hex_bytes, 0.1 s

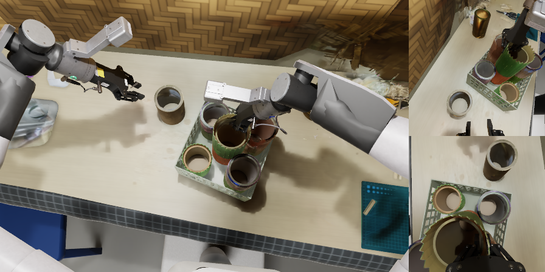R 81 762 262, -35 93 9, 24 0 97, 10. L -174 698 323, 59 80 3, 25 -16 -95, 30. Camera 1010, 0 96 27, 100 0 0

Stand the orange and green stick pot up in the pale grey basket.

7F87FE812800800800FFF800800800800800800927
